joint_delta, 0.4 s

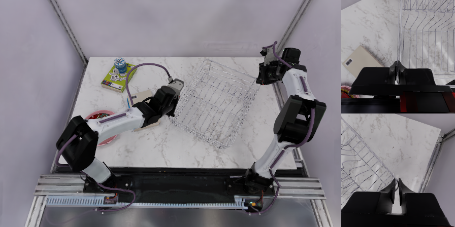R joints -17 110 92 -36 -23 -27, 473 -392 153, 65 22 -72, 31 -95 -2, 7. L joints -45 90 59 -7 -14 -9, 328 23 144, 71 -39 -59, -48 -87 -1, 4. Camera -172 16 928, 51 2 -86, 1 -100 -2

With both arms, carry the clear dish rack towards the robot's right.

R523363336611622660493 L666551574535767679496
